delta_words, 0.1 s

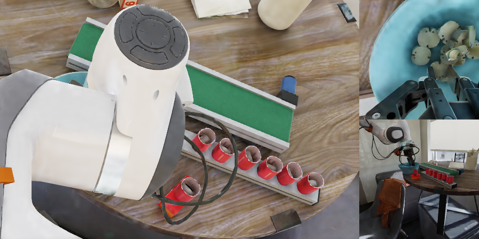R 94 684 327, 2 99 17, -90 -6 43, 25. Camera 711, 28 85 45, 95 -31 0

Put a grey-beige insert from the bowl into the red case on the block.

R right 4 up 33 near 5 tipnear 1 close 25
